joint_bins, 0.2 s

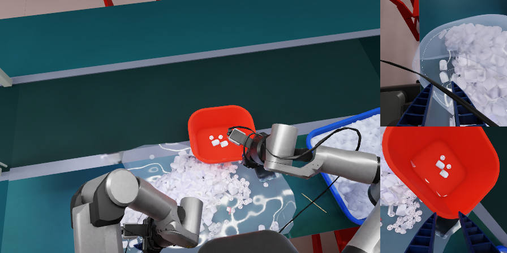R joints -71 -73 68 -117 115 -69 107, 427 -213 164, 37 5 -93, 72 -64 26, 39. L joints -104 27 -118 -120 -89 -81 75, 205 212 94, 1 64 -77, 99 -9 -7, 30. Camera 120 49 1102, 42 -7 -91, -17 -99 0

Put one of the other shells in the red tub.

128 125 128 125 127 128 127 98 128 128 128 128 128 128 128 75
